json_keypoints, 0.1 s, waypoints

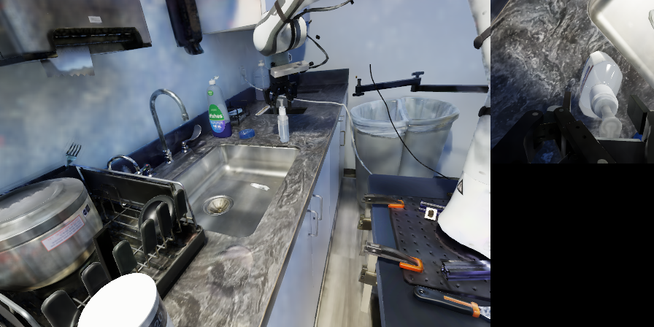R 514 -403 128, -4 -1 -100, 79 61 -4, 61. Camera 294 536 402, 36 -81 -46, -93 -34 -14
{"arm": {"points": [519.6, -401.7, 248.4, 482.2, -427.9, 130.2, 546.4, -378.3, 126.8]}}

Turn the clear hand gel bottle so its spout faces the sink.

{"arm": {"points": [516.7, -399.8, 243.2, 488.9, -421.9, 123.2, 544.0, -377.7, 123.1]}}
